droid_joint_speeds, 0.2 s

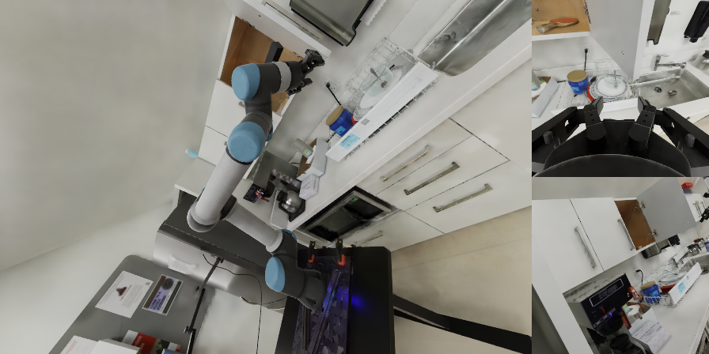R joints -246 -75 79 -124 -40 -52, 567 -477 493, 83 1 -56, 2 -100 0, 58. Camera -50 -759 571, 51 85 -16, 31 -36 -88

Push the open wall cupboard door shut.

[-0.01, 0.06, -0.08, 0.05, 0.02, -0.05, 0.31]
